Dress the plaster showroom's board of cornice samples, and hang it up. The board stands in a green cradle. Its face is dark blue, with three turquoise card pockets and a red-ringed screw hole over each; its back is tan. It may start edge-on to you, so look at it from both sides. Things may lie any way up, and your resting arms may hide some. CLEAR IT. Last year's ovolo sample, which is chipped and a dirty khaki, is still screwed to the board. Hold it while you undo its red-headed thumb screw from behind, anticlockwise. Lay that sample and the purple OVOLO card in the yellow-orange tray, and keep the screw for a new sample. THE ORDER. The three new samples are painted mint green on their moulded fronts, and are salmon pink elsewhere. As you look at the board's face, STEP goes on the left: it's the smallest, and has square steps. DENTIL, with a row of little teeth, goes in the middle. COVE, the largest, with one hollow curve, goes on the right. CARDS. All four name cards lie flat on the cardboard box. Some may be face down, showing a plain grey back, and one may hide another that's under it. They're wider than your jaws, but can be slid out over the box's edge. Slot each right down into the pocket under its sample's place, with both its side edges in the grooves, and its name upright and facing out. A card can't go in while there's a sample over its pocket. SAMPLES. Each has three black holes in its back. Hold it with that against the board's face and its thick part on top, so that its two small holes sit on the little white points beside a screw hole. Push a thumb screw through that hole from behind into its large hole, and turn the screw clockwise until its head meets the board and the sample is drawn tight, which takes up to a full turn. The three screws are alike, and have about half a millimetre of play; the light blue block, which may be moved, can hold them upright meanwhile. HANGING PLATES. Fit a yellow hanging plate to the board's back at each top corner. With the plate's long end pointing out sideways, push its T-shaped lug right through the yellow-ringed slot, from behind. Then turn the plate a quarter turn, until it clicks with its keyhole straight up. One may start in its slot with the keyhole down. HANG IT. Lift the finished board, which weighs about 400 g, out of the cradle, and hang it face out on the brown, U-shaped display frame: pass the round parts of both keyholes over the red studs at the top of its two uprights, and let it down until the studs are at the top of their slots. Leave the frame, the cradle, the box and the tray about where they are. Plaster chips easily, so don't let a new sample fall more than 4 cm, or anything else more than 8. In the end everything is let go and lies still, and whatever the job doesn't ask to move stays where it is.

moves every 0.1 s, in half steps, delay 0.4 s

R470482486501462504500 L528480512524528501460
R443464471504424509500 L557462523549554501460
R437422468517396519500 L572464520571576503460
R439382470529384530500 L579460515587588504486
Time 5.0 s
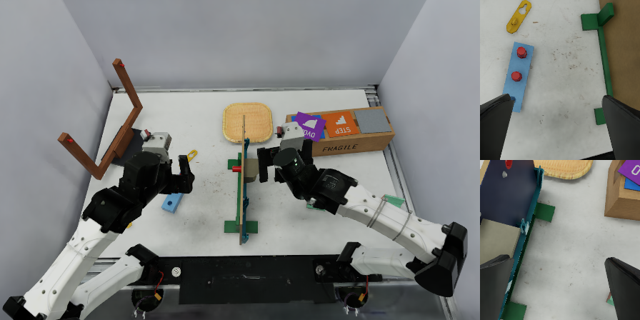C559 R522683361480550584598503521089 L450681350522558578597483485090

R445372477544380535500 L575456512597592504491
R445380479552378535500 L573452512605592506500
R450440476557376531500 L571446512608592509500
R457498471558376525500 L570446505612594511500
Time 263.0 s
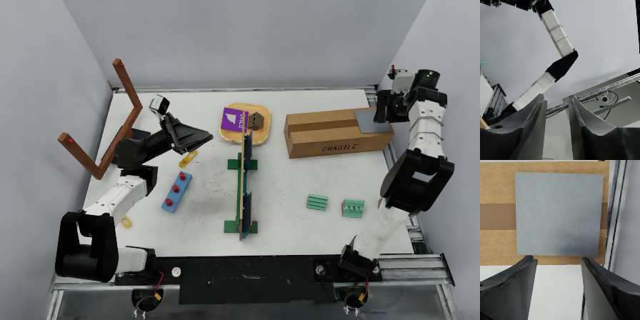C559 R615697410496578563600500506040 L476651363590474535486407466024

R489502600517502497500
R493498602519502498500
R493518580513502498500
R490540551508502502500
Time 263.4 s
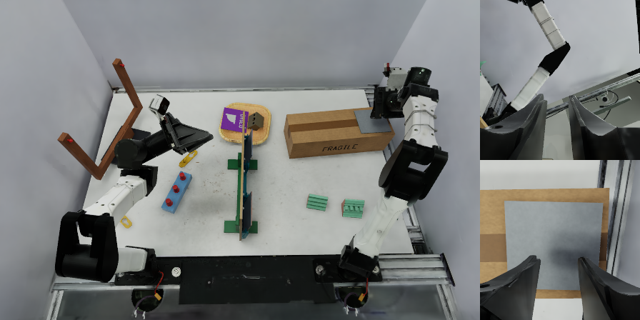C559 R616704420496578563600501505036 L476651363590474535486407466024

R490530529
R492514521
R491514517
R490520512
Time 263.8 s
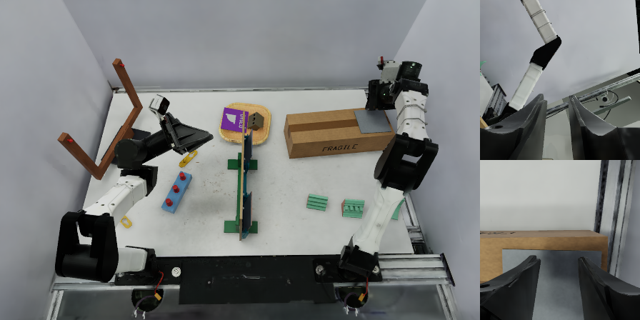C559 R615707432497575567600499506036 L476651363590474535486407466024

R490526510
R488530508
R490526500
R491522494500500502500
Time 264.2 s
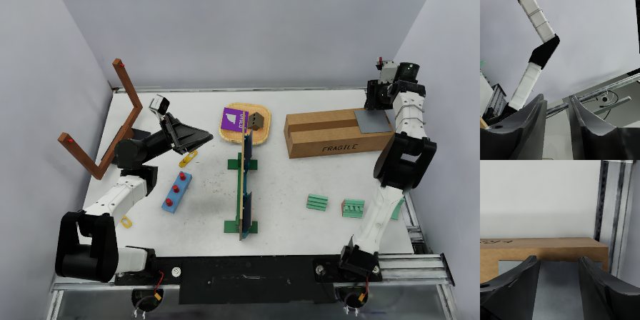C559 R616708434497573568600499505036 L476651363590474535486407466024

R492516480
R491512464
R492512448
R494512438493498503500
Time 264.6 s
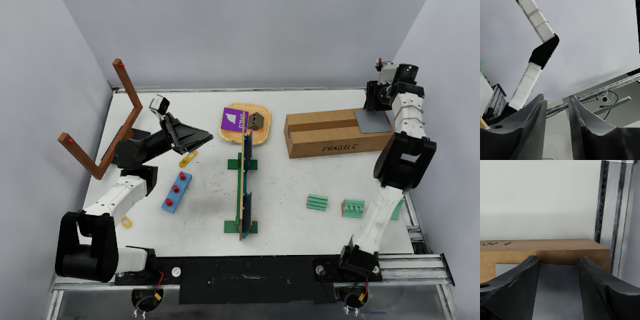C559 R616710435497573569600499505036 L476651363590474535486407466024

R494514436491498504500
R496516434491498504500
R496520438491498506500
R493522440489498506500
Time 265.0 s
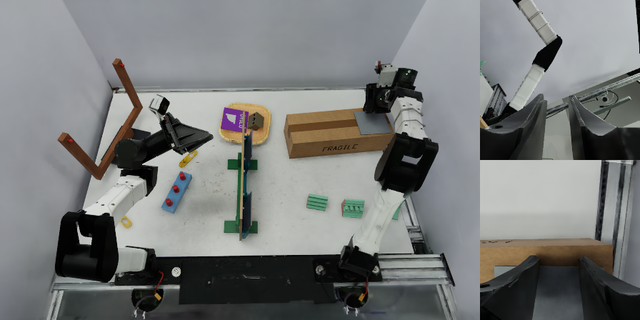C559 R615710433498571571600498505036 L476651363590474535486407466024

R492512456489498506500
R490500468489498504500
R488488477491496504500
R489476482491496502500
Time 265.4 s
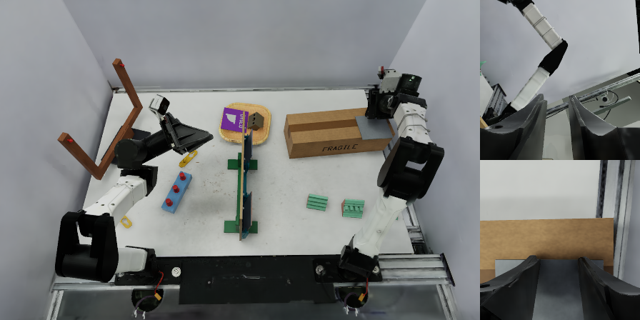C559 R616710426498570571600498504036 L476651363590474535486407466024

R492470470491496502500
R494464468
R498462467
R499460473
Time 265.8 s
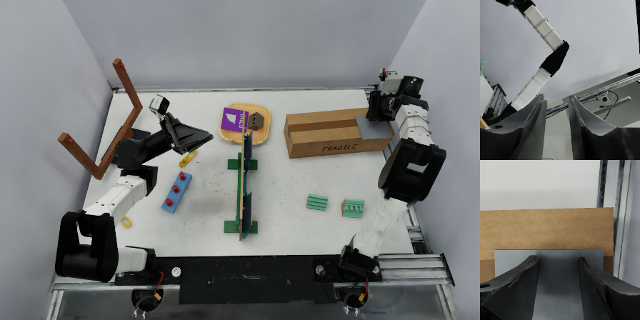C559 R616710423498572570600499504036 L476651363590474535486407466024

R499458475
R494466477
R493472474
R491476472
